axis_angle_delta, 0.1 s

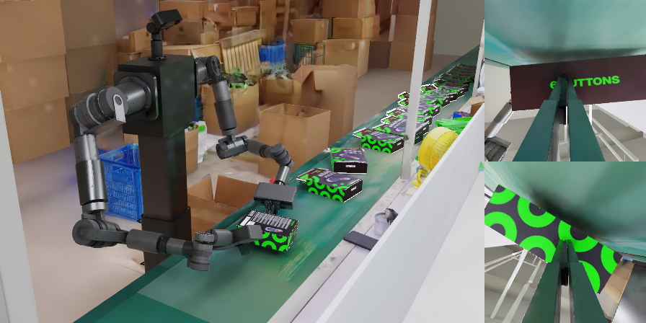R 457 -236 60, 18 89 -43, -90 -3 -44, 0. L 454 -47 49, 3 -93 -37, 100 4 -1, 0. Camera 951 -1672 888, -33 88 -34, 94 35 0

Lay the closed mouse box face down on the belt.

right position: -0.1 0.0 -0.3; rotation: -0.95 0.00 -0.32 1.5
left position: -0.2 -0.2 -0.1; rotation: 0.96 -0.24 0.14 0.6
